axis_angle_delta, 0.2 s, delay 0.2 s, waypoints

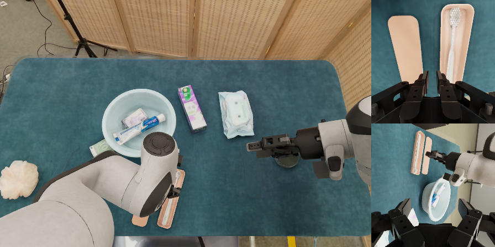R 403 -215 252, -3 84 -54, -2 54 84, 76. L 296 49 58, -25 6 -97, -24 -97 0, 14. Camera 234 -28 862, 36 0 -93, 4 -100 1

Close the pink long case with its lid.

right position: 0.0 0.1 0.1; rotation: 0.95 0.26 -0.18 0.6; gripper: 7.6
left position: -0.3 4.8 -1.4; rotation: -0.34 -0.93 0.14 2.9; gripper: 5.4
